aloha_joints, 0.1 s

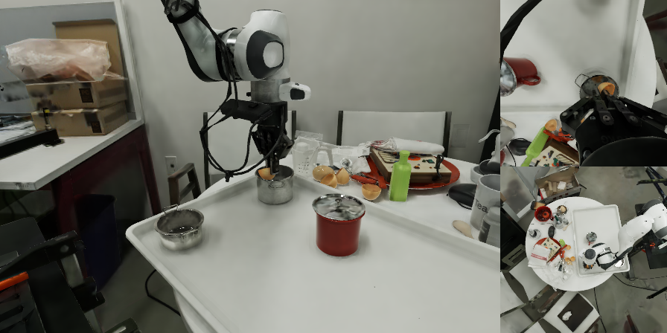R joints 13 57 1 -86 -3 141 19, 668 161 85, -2 -1 -100, 6 100 -1, 9. Camera 158 -363 403, 59 70 -39, 75 -66 -6
[0.221, 0.986, 0.009, -1.510, -0.060, 2.468, 0.336, 0.10]

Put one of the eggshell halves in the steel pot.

[0.217, 1.030, 0.012, -1.485, -0.060, 2.508, 0.328, 0.10]
